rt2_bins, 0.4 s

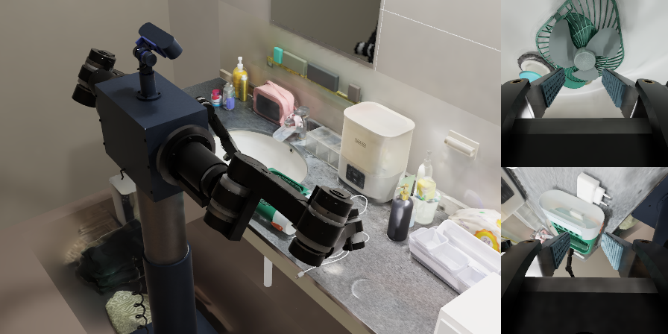R 383 -204 144, 21 76 -61, -87 -13 -47, 49. L 585 377 -95, 41 -19 -89, 42 91 -1, 58. Camera -590 -1270 1310, 49 67 -56, 81 -59 0

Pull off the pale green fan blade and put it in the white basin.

0 128 128 128 128 128 128 103 107 127 217 128 128 128 72
